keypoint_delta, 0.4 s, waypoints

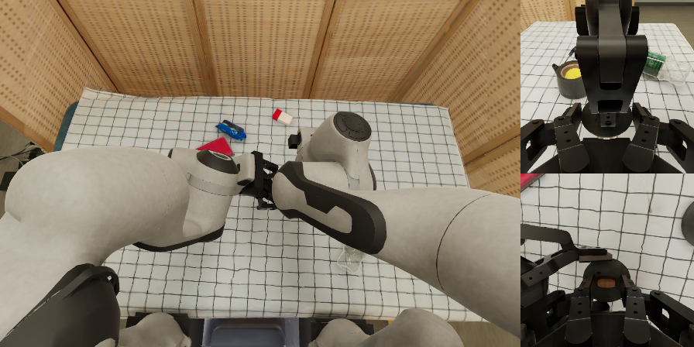R 95 732 255, -21 98 -1, 98 21 5, 30. L 80 741 255, 83 56 1, 1 0 -100, 57. Camera 874, 1 93 38, 100 -1 0

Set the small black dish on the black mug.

R499500500529505501471493498 L500500500500500534501500466
